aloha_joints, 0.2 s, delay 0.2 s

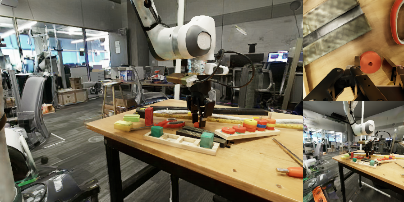R joints 9 20 -3 -119 2 138 24, 581 60 19, -2 -1 -100, 33 94 -2, 35. Camera 61 -302 233, 63 75 -21, 76 -65 -3
[0.159, 0.342, -0.054, -2.079, 0.031, 2.409, 0.423, 0.45]

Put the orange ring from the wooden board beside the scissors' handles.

[0.156, 0.331, -0.047, -2.114, 0.040, 2.458, 0.428, 0.00]
